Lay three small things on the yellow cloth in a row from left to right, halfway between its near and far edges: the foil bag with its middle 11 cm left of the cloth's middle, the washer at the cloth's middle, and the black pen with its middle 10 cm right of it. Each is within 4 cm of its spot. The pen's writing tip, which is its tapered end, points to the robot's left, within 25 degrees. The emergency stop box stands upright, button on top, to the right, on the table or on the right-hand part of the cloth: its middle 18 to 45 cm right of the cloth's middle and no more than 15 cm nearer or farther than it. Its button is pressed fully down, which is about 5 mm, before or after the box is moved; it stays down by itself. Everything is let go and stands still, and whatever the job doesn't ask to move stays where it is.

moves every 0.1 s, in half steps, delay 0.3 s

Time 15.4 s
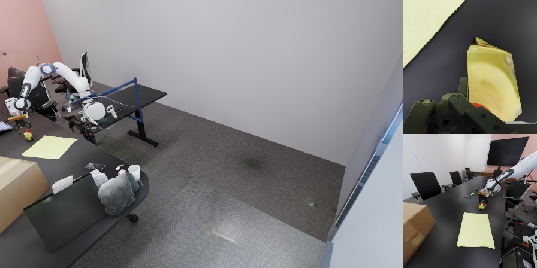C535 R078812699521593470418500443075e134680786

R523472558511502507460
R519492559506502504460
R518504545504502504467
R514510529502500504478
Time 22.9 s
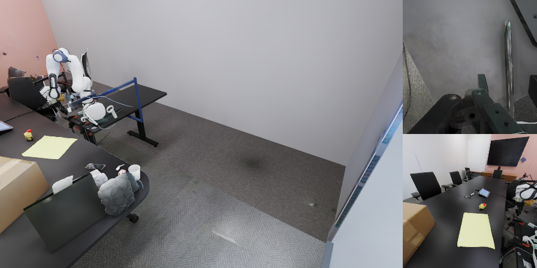C535 R129814805532593519550500413045e167653808

R512514497498500498495
R512516497
R510518495
R510522495
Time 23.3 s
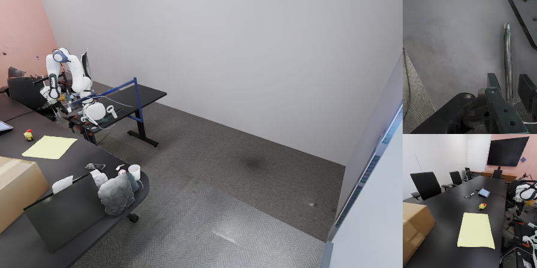C535 R130815805533593519550500413026e167653808

R510524495
R510526495
R508528495
R506530496
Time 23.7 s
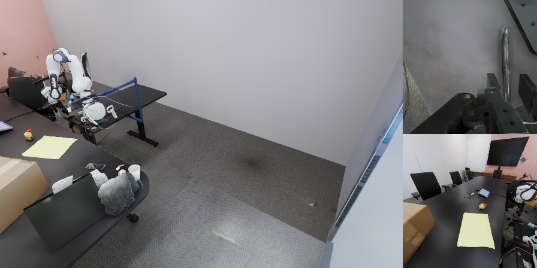C535 R131816805533593518550499413026e167653808

R504532498
R502534496
R500534496
R500530496
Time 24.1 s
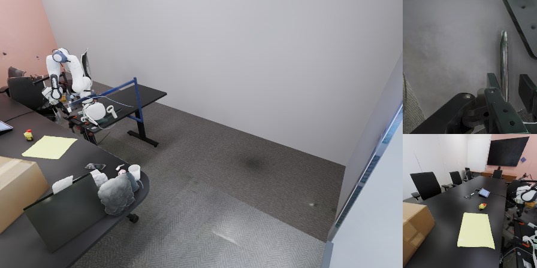C535 R133817805533593518551499414026e166653808

R498528494
R496528494
R496530494
R496530494
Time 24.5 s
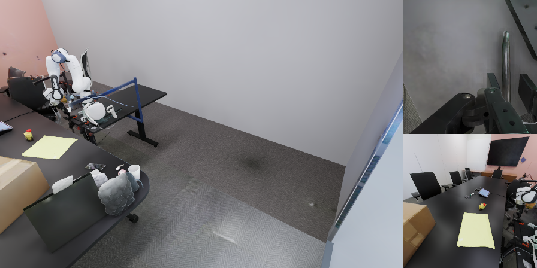C535 R133820805533593518552499414026e163654809

R493532492
R493534492
R491534493
R493534492
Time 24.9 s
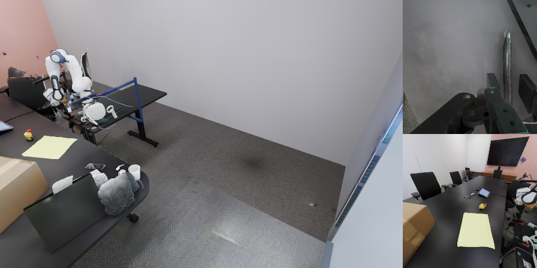C535 R134822805532593518552499414026e161655809

R493534491
R500500500500500500500
hold
hold
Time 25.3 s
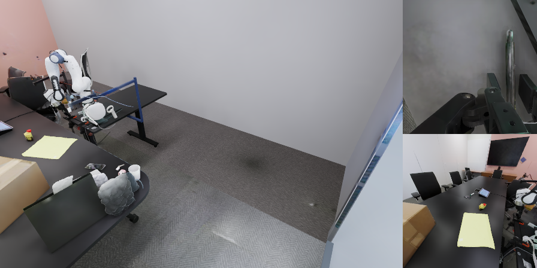C535 R134823806532593518551499414026e158656810

hold
R500498500
R500496500
R500496500500502500494
R502496498500502500494
R502498498500500500491
R504498498500500500495
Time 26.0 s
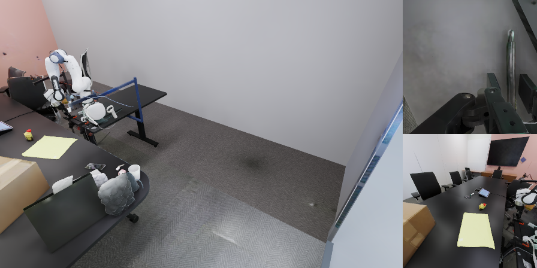C535 R134823806532593518552499414025e158656810

R502498498500500500490
R502498498500500500495
R502498496500502500491
R502500496500502500495
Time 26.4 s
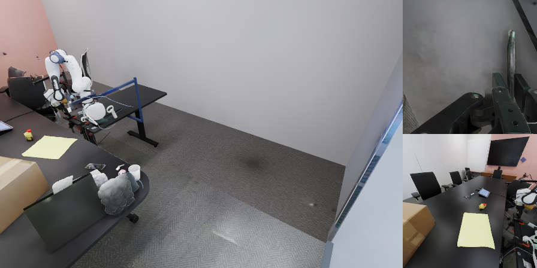C535 R134823806532593518552499414014e158656810

R500500498500500500491
R500500500500500500494
R500500500500500500494
R500500500500500500495
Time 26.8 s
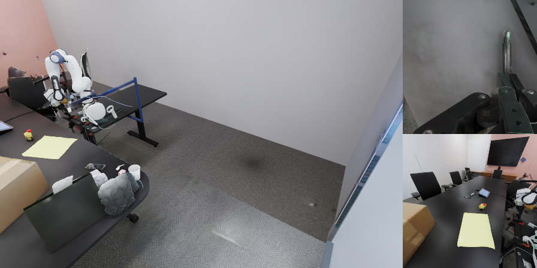C535 R134823806532593518551499414006e159656810

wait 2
R498488500500502498495
R496476500500506496495
R492442499
R486414497
R480398470500490502495
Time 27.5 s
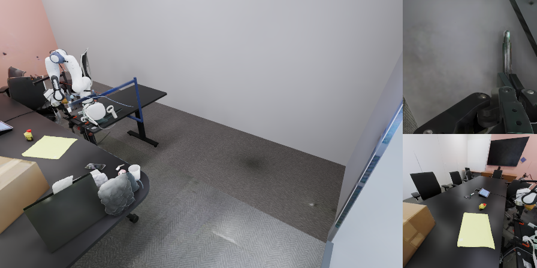C535 R134823805532593517551499414005e160655809

R478394446500480504495
R483418411496458506495
R487444387495440508495
R491468382495426508495
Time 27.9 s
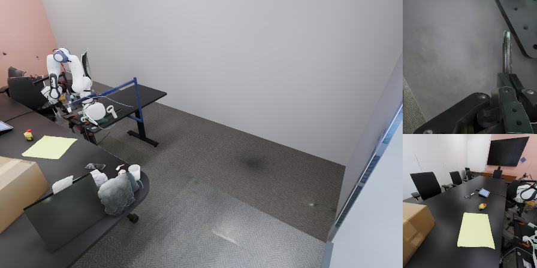C535 R132813803534593516550497413005e170652807

R495480386494420506495
R492488398496418504495
R484492405496418504495
R481494409500416504495
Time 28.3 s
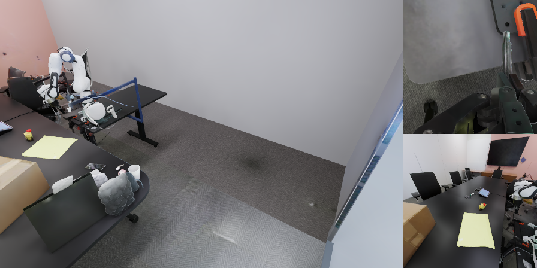C535 R131805788524595523573498432005e183650803

R479498407502416502495
R480500395506416500495
R481506383506416498495
R481510357510420495495
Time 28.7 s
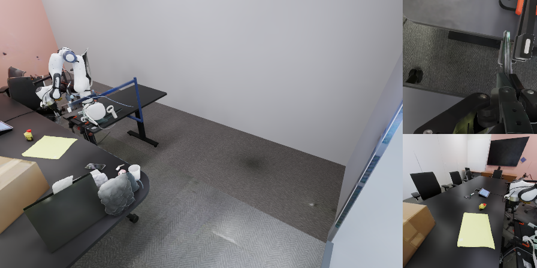C535 R130802775511595529594499467005e186650800

R481514337511422491495
R479518315507432491495
R478526301501440490495
R476532301499436490495
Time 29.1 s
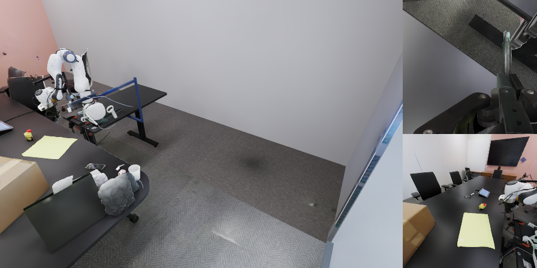C535 R128801761495594535600502509005e183651797

R477538305497432490495
R477542315499426490495
R478544321502422494495
R476546319504424496495
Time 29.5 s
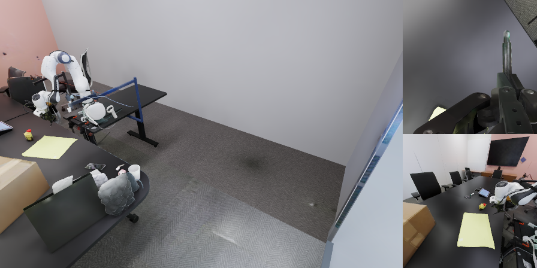C535 R126800735483593532590501543005e170655791

R475546315506426500495
R476552323506438500495
R475560333508450501495
R475580366506468500495
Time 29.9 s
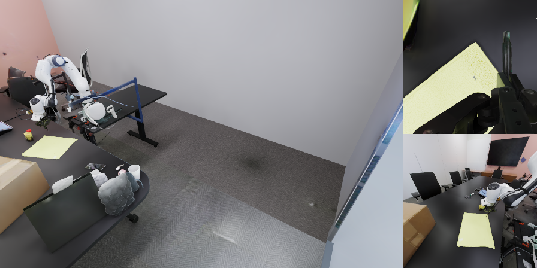C535 R124802710474594523567501574005e158663782

R478598393506480500495
R481614431504490500495
R483622457504494500495
R486610475
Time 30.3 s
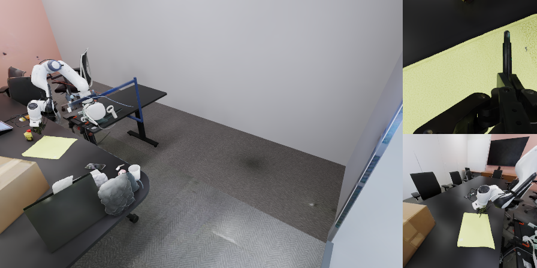C535 R122806689468593517547500588005e151673772

R490596481
R492576481
R494564478
R496552480
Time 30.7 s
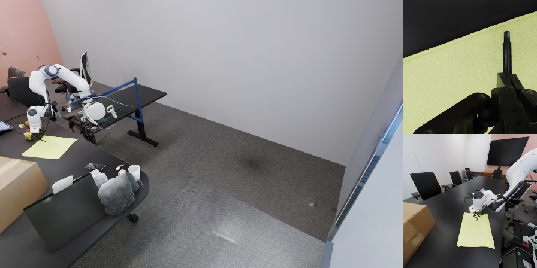C535 R121818684469593518543497590005e146682765

R496544480
R497540482
R497538484
R497536484496502504514
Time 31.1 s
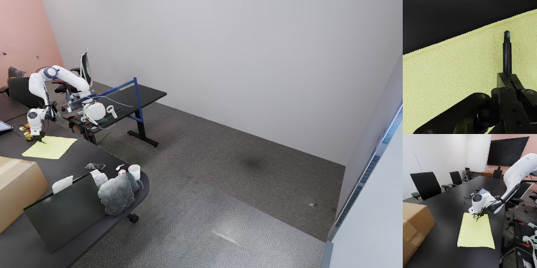C535 R120822684469593519543496590005e144686763

R497538486496502504506
R499534488498502502513
R501526490
R500514494500500500506
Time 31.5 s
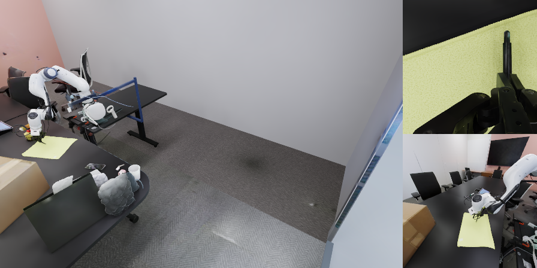C535 R120823683468593518543497590011e144687762

R498502496
R498496500
R498492502
R500494504
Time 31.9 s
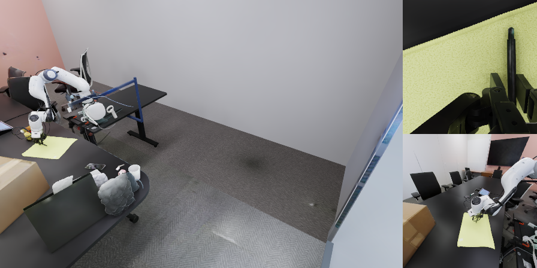C535 R120828682468593518544497590019e144690760

R500494504
R500494504
R500494504
R500494504
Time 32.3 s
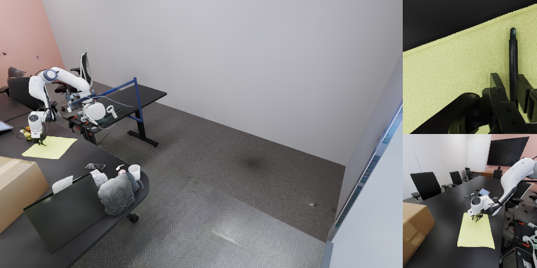C535 R120828681468593518544498590019e143691760

R500494504
R500494504
R502494504
R502496506
R502498506
R502498506
R502498504
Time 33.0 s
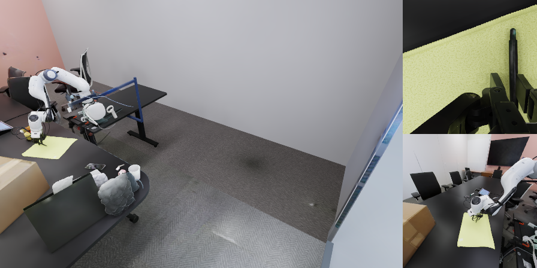C535 R119828681467593518544498590019e144690760

R502500504
hold
hold
hold
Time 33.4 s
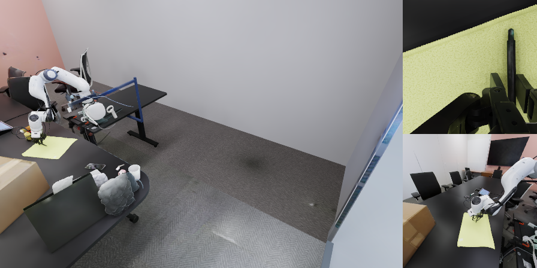C535 R120827682467593518543498590019e144690760

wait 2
R500488500
R500476500
R504446502
R511420507
R538416525500512496500
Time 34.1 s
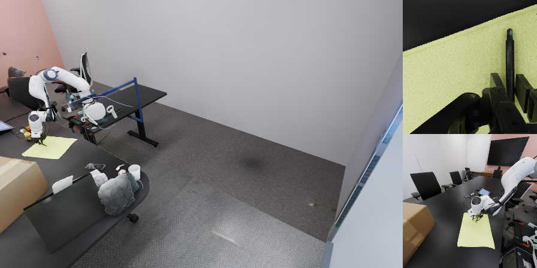C535 R120827682467593518543498590019e144689761

R564420543500524494500
R597446565499544490507
R623468581499560486507
R627484584499572486509
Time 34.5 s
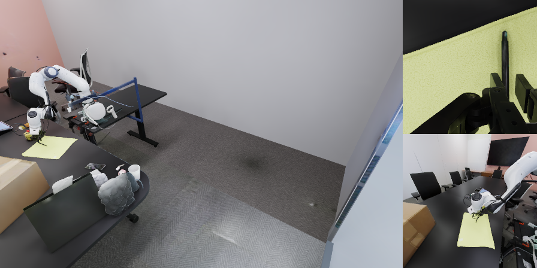C535 R122818681469593517545498589019e146684764

R621490581501578486500
R606490570505582488507
R597490559507584487500
R588488551509584489505
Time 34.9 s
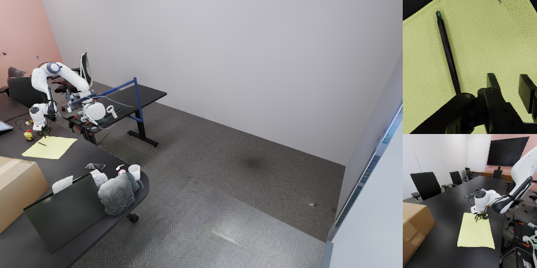C535 R139813691482595524567494574028e150676768

R584488548513584491500
R582488546519582492505
R582486546524582494500
R584486544528580496505
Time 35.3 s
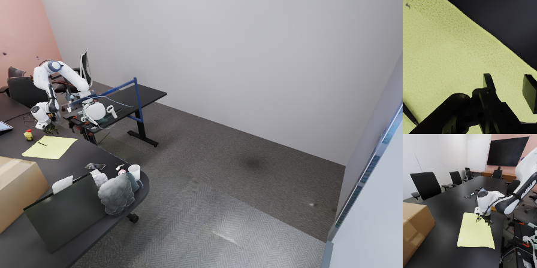C535 R155813700500595531590486542035e152673771

R584486542530578496500
R586486543534576497505
R588484545538576499500
R596484549542574501506
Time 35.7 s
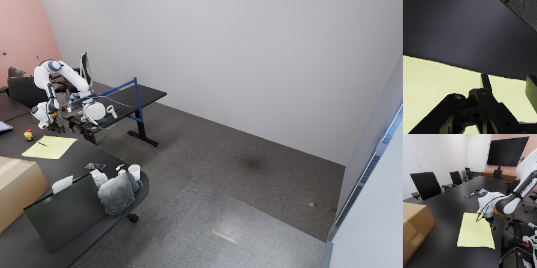C535 R167812708519591538598479502040e152672772

R604484552544572501500
R621486563548568502508
R634488572550566502500
R643498585544552505506
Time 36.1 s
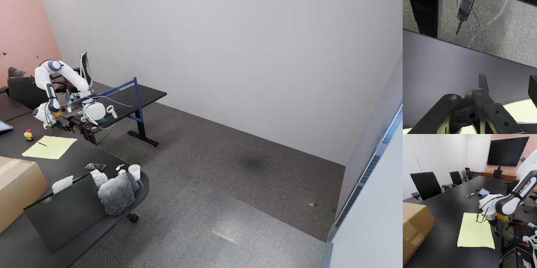C535 R181812715536583544591481462046e152672772

R644508591535538505500
R629520588521524506500
R613528585511514507500
R588528571505508508500
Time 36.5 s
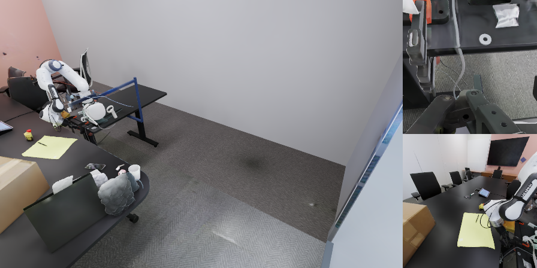C535 R200811727551571549575492434054e153672771

R569524557501506508500
R547516534500506506500
R533510517500506506500
R520504500500504504500
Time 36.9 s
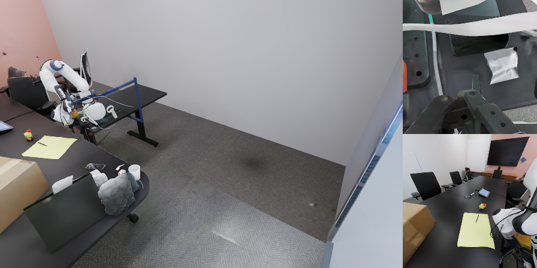C535 R217816741554568550571497429055e155671770

R513500491500504504500
R511498485
R511496483
R511496483
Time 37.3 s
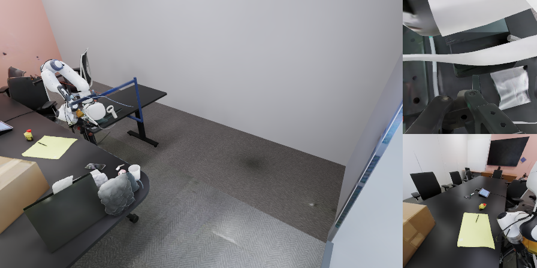C535 R221818747553568550570498429055e156671769

R511496483
R509496485
R505496488
R501498490
R498498494
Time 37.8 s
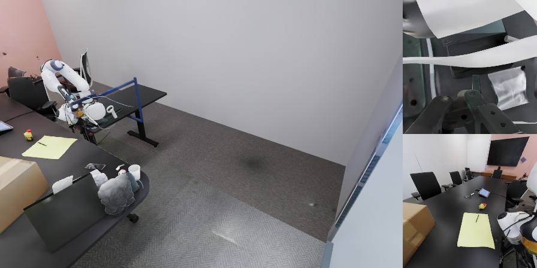C535 R222818746553568550569498428055e157671769

hold
hold
hold
hold
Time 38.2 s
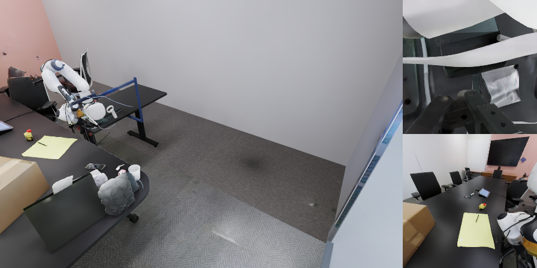C535 R223818744553569549569499428055e158671768

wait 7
R500506506500496500500
R503512510500492500500
R505520512500490500500
R505526512500488500500
R505528510498488498500
R506530506498492498500
R506530500498494498500
R506532496498496496500
